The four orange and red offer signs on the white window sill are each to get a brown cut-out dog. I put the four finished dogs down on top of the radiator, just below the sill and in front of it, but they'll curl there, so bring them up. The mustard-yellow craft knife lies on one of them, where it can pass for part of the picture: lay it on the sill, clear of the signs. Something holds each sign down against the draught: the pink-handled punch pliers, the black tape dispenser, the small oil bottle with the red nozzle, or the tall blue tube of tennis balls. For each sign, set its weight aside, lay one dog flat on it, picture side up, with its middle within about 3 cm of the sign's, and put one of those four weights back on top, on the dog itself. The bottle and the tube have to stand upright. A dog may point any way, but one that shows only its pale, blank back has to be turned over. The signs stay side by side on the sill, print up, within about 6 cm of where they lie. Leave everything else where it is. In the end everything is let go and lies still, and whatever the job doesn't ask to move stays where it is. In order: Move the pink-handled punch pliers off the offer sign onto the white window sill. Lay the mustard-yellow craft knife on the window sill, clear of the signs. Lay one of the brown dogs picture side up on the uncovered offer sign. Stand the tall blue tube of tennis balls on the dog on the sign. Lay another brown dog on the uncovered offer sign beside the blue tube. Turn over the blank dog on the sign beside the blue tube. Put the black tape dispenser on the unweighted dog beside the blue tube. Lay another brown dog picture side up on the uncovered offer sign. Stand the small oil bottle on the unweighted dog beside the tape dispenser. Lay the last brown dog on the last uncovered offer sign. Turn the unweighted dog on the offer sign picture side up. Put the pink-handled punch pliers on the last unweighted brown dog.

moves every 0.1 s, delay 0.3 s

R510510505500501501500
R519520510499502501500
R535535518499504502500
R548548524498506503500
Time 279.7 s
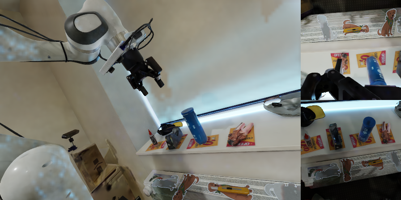C502 R505501364515598512431501572088e388438302

R557557529498508505500
R561561532498509506500
R565560534498509506500
R567558535498510506500
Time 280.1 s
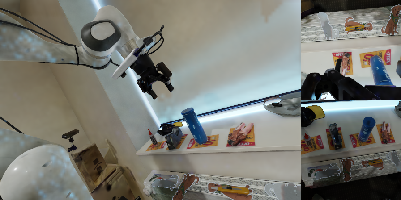C502 R513510368515598511433502574088e396434308

R568557535498510505500
R568556535498510505500
R568556535498509504500
R568556535498509504500
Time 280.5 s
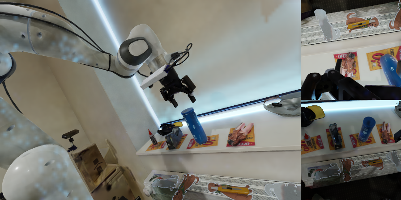C502 R530529377510599507438501579088e418429324

R569556535498509504500
R569557535498510504500
R570557536498510503500
R569558535498510503500
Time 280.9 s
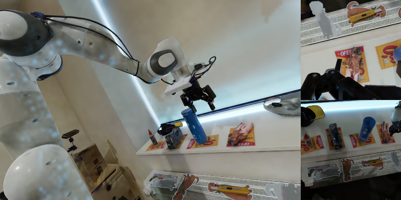C502 R547547386506600504445500583088e441434342

R566560533499509504500
R562560532499509505500
R549555525500507504500
R538549520501506503500
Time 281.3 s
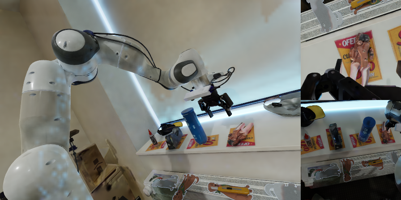C502 R565565395504600500451502587088e460448357

R523530514501504503500
R512512510502503502500
R506497507502503502500
R502491506503503502500
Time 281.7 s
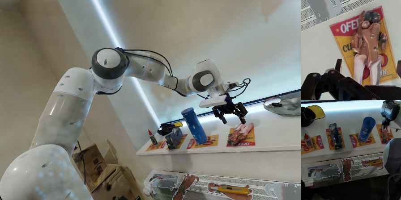C502 R578584401502600498455503590088e474466365

R500490505503503502500
R499492504502503502500
R499494503502502502500
R498496502
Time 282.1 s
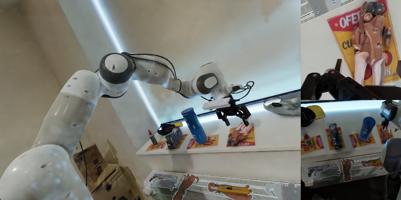C502 R581586402501600498456502590088e477471366

R498498501
hold
hold
hold
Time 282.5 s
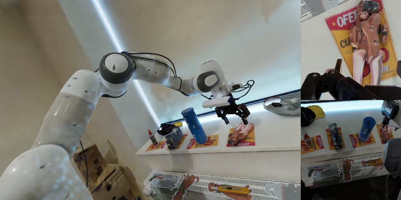C502 R581585403500600500458500591088e477471366

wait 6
R498511501
R497522504499498500500
R498531505
R502538504
R507537503500498497500
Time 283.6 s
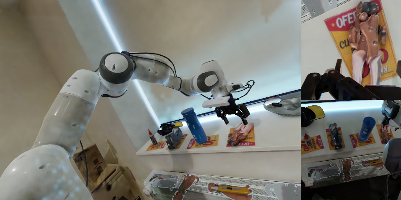C502 R580585403499600500458499591088e477471366

R509533502500499497500
R510527502500499497500
R510522502
R510515503
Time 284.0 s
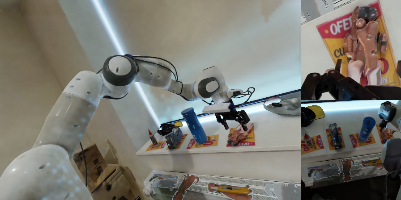C502 R577593404497600499457500590088e478473367

R511511503
R511509503
R511508503
R511508503
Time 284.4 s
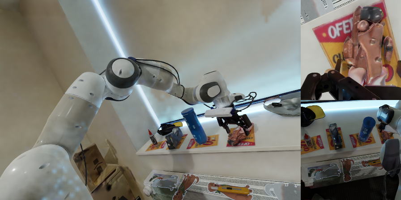C502 R577598403498600499457500590088e479476367

R511508503
R510507503
R508506502
R505504502
R503501501
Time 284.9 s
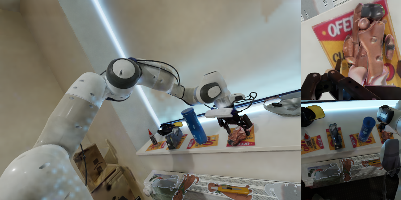C502 R578599404499600499457500590088e480477367

hold
R499498500
R498498499
R498498499
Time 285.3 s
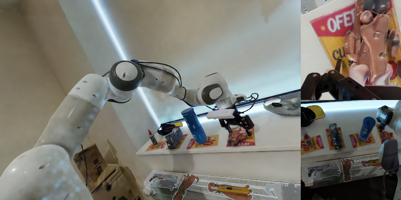C502 R580600404500600499457501590088e480479368

R498498499
R497498499
R497498499
R497498499
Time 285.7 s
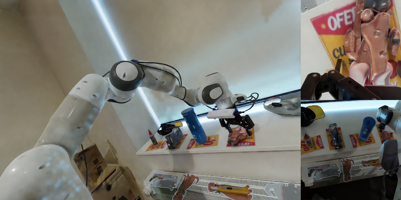C502 R580600404500600500456501590088e481479368

R497498499
R497498499500500501460
R497498499500500501460
R497498499500500501460
R496500499500500501460
R497503499500500501460
R497503499500500501460
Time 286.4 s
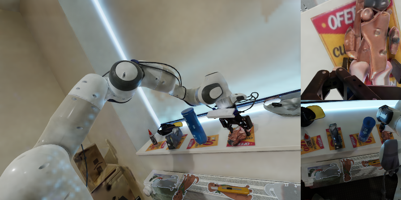C502 R581599404500600500456500590062e481479368

R497503499500500501460
R497502499
R497502499
R497502499
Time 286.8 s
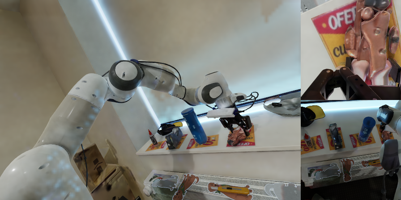C502 R581599404500600500456500590062e480478368

R497502499
R497489499
R497476499
R498454499500504500490
R502433501500508499490
R507414502500512497490
R508404502499515496490
R508402501499516496490
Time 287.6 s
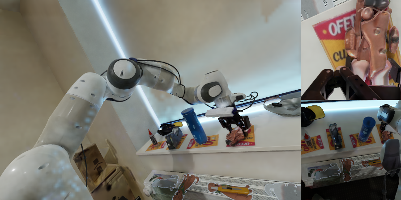C502 R578596404497600500457499590062e479476367

R507405500498516496490
R506410504498517496490
R506413508497518496490
R504417520497520495490
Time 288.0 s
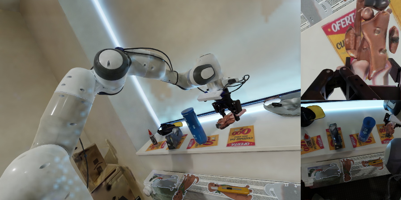C502 R578573404496600502468497595062e474465364

R503421531496521495490
R500432545496521494490
R497442554495521494490
R495456562495521494490
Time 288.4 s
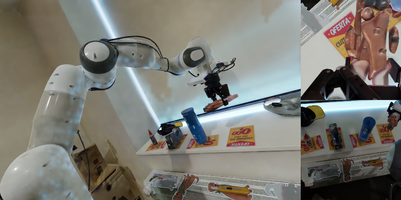C502 R575551408494600503485496599062e469458363

R494467566495520494490
R496480568495519493490
R498490570495518493490
R499502570495519493490
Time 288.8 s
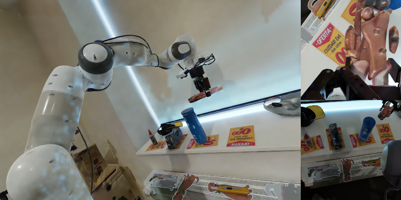C502 R567537424493600504504497600062e465457366

R500509570496520493490
R501522565497521493490
R502533561498522493490
R505545548499521494490
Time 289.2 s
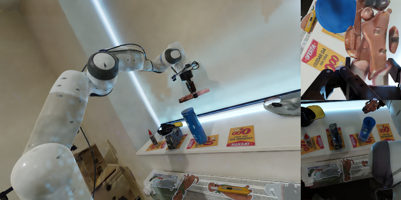C502 R560536443494600501521500598062e465463374

R508553538500521494490
R513558527501519493490
R515560519501518493490
R515560514501517493490
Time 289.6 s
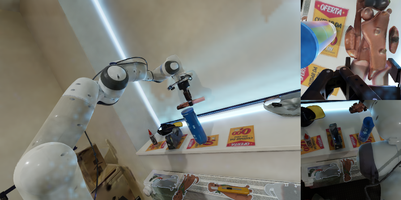C502 R555550458494600498540504592062e466474382

R513559511501517494490
R512553512501515494490
R512547513501512494490
R512536514501508493490
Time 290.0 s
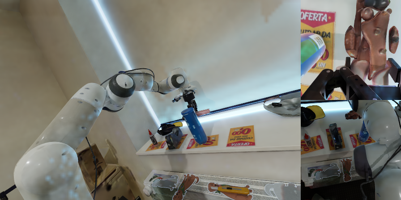C502 R555573460494600498554505584062e468484386

R512527515502505493490
R512515516502504493490
R512506516502503494490
R512500516502502494490
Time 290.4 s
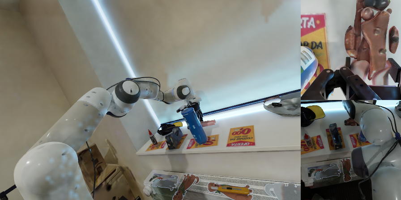C502 R555592459494600498562505578062e469491388

R513498517502502494490
R514498517502502494490
R514500517502502494490
R515501517502502494490
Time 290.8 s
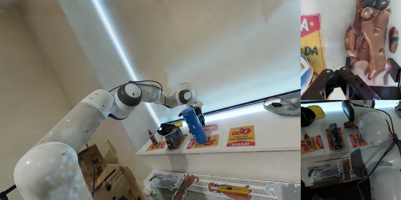C502 R555598459494600498563506577062e469494388

R515502517502502493490
R514501516502502494490
R514501515502502494490
R514501515502502494490
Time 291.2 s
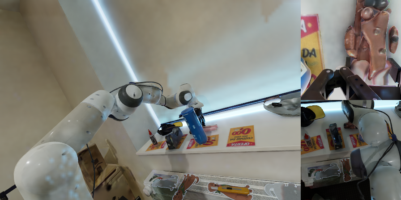C502 R555599460494600498563505577062e470496389

R513501514502502494490
R513501514502502494490
R513501514502502494490
R512501513502502495490
R510500511501501495490
R507500508500500497490
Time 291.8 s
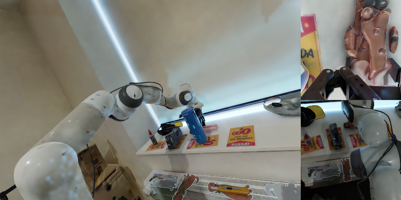C502 R556600460495600498564504577062e470496389

R505500504
R503499501
R500500500500500500490
hold
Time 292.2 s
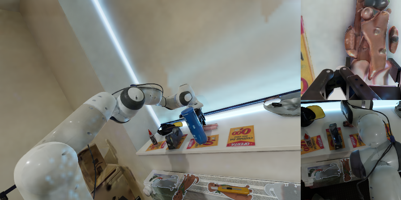C502 R558600464499600500565501576062e470499389

hold
hold
R500500499500500500515
R500500499500500500515
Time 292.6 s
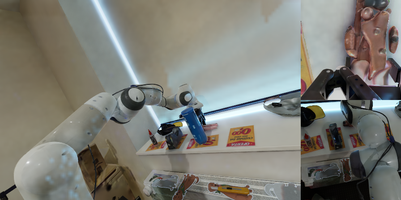C502 R558600464499600501565500576062e470500389

R500500499500500500515
R500499500500500500510
R500496500
R500496500
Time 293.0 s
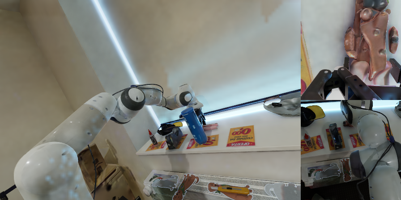C502 R558601464499600500565500576072e470500389

R500496500
R500496500
R500496500
R500496500
R500496500
R499481500
R499467500
R499443499
R497425496
R495412493499499501500
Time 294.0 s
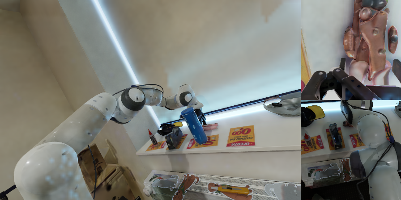C502 R559599464500600501565499576077e470499389

R493406492
R490407486
R489411482497498500500
R484421466497498499500
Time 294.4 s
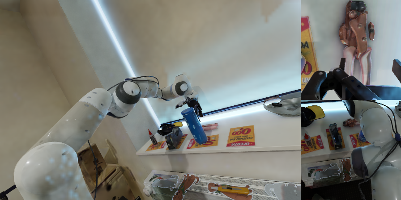C502 R560578466500600504566497575077e469490387

R480429451497498499500
R471447431497497499500
R463460416498496500500
R457477406498496500500
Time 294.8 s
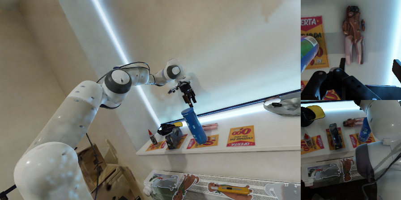C502 R560547462502600506566494575077e464472382

R452490401499496500500
R449499401499496500500
R448504402500495500500
R448506405501495499500
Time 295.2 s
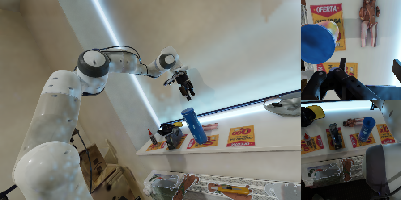C502 R556536443503600505566494575077e455454372

R450506407501495499500
R452514410502495499500
R454521414502495498500
R459538423502494498500
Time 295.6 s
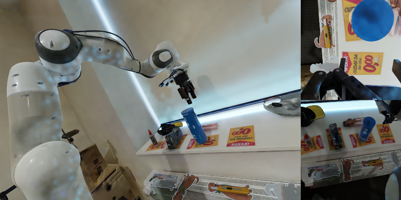C502 R547536415503600505566494575077e444438355

R463552432502494497500
R470568450502494497500
R477578463501495497500
R484585480501495498500
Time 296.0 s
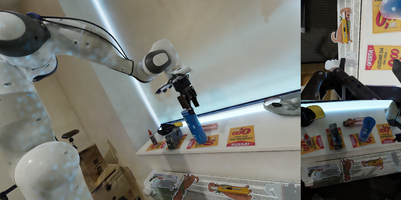C502 R537543390504600507565493576077e435431340

R492589490501496498500
R499594495499496498500
R503598497498496498500
R504600497497496499500
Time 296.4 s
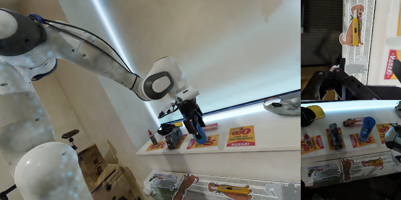C502 R530565379506599511563488577077e437432340

R505599498498496499500
R508596500499496499500
R509593503500497499500
R511580506
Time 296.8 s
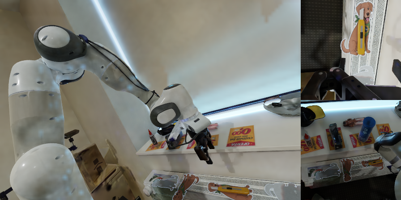C502 R528593378507599511562487577077e452442355

R512567508
R511542508
R508522507501497499500
R505506506501497499500
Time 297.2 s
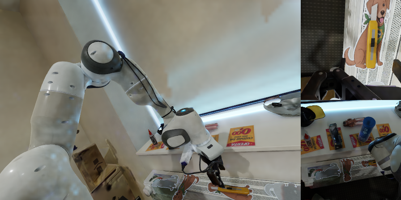C502 R529619377507599510561488578077e470458361

R503498505501497499500
R501496503501497499500
R499497502
R498498501
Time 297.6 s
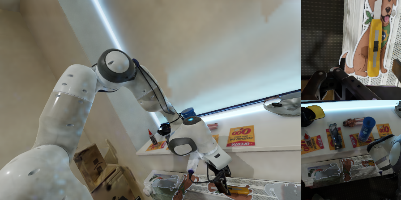C502 R532628378507599510561488578077e477467361

R498498500
R499498499
R498498499
R498498499
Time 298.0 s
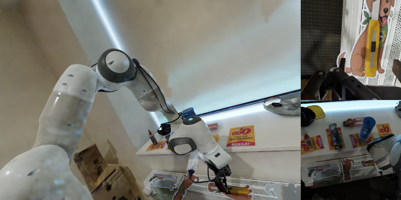C502 R532627379508599511560487579077e477467361

R498498500
R498498500
R498498499
R498498499
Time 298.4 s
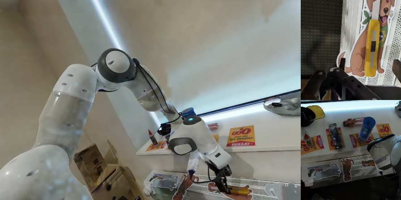C502 R532627379508599511559486579077e477467361

R498499499
hold
hold
hold
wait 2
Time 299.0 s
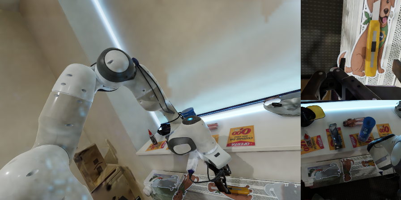C502 R531627379508599511559486580077e477466361

R504509506500500500469
R507518511500499499469
R510528515500499499470
R514537516499500499486
R514540513
